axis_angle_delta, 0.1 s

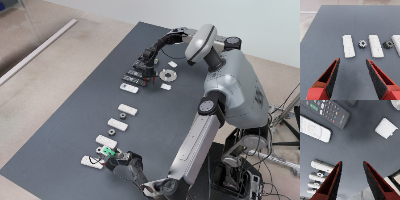R 443 -111 123, -4 7 -100, -87 -48 0, 44. L 423 486 111, 73 -3 -68, -4 -100 0, 65. Camera 25 835 1167, 26 -59 -76, -91 -40 0

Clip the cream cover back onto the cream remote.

right position: 0.0 0.0 0.0; rotation: -0.62 -0.61 0.49 0.1; gripper: 4.5
left position: -2.8 0.7 2.7; rotation: 0.52 -0.04 0.85 1.6; gripper: 6.6
